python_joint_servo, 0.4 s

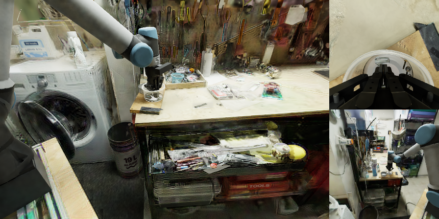R joints -193 -64 106 -136 -91 65, 608 -9 45, 6 -4 -100, -98 -20 -5, 1. Camera 163 -582 414, 55 63 -54, 75 -67 -2
arm.servo_j([-3.372, -1.109, 1.853, -2.381, -1.590, 1.142])
arm.gripper.move(0.001)

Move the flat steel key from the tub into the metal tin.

arm.servo_j([-3.367, -1.102, 1.845, -2.365, -1.614, 1.153])
arm.gripper.move(0.000)
